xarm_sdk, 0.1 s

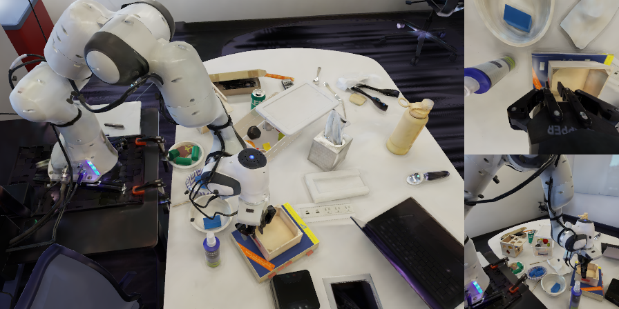R 499 -294 108, 6 -10 -99, 93 37 2, 26. Camera 353 -753 1087, 9 62 -78, 99 -14 0
arm.set_servo_cartesian([499.0, -293.5, 108.0, 178.9, 6.3, 111.9])
arm.set_gripper_position(255)

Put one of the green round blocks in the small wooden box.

arm.set_servo_cartesian([494.8, -288.6, 158.6, 178.9, 6.3, 111.9])
arm.set_gripper_position(545)
